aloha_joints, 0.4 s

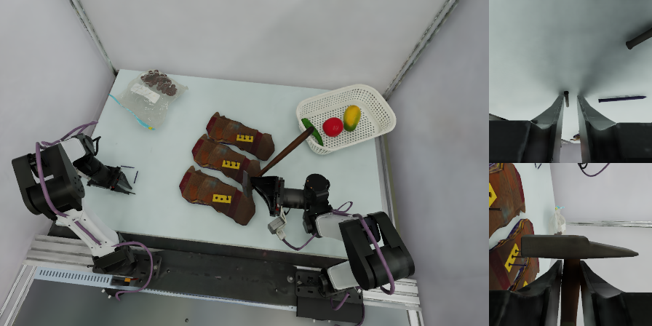R joints 21 89 20 58 -67 -99, 253 -53 162, 2 100 -8, 1 8 100, 20. L joints 30 109 61 -50 9 -48, 246 392 12, -4 -21 -98, 98 -19 0, 15. Camera -91 -43 955, 46 3 -89, 10 -99 2
[0.528, 1.897, 1.058, -0.879, 0.150, -0.840, 0.18, 0.370, 1.551, 0.343, 1.011, -1.162, -1.733, 0.23]

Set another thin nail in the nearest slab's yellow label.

[0.528, 1.908, 1.055, -0.879, 0.159, -0.841, 0.18, 0.370, 1.551, 0.343, 1.011, -1.162, -1.733, 0.00]
